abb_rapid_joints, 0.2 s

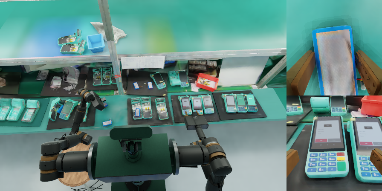R joints 69 -86 69 136 -27 -49 -157, 357 -422 85, 93 1 -36, 1 -100 0, 72. L joints -116 -94 116 -110 -21 117 22, 490 254 20, 15 -30 -94, -89 -47 0, 37. Camera -166 -34 1179, 53 -3 -85, -5 -100 0
T_ROB_R: MoveAbsJ [68.5,-85.9,69.2,136.2,-27.2,-49.0,-157.2], vmax, fine, tool0;
T_ROB_R: g_MoveTo 72.0;
T_ROB_L: MoveAbsJ [-115.7,-94.3,116.5,-110.4,-21.5,117.2,22.5], vmax, fine, tool0;
T_ROB_L: g_MoveTo 37.3;

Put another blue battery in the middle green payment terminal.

T_ROB_R: g_MoveTo 71.8;
T_ROB_L: MoveAbsJ [-118.0,-95.5,116.6,-111.9,-21.7,120.4,19.6], vmax, fine, tool0;
T_ROB_L: g_MoveTo 25.7;
